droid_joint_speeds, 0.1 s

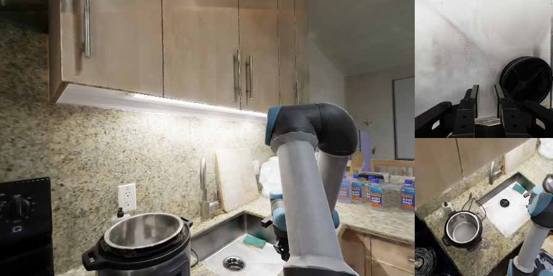R joints -238 -51 112 -157 -96 -52, 406 -440 62, -2 -15 -99, -11 -98 15, 18. Camera 40 396 599, 72 -70 0, -70 -72 -2

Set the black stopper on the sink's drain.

[-0.02, 0.01, -0.01, 0.00, 0.00, -0.02, 0.74]
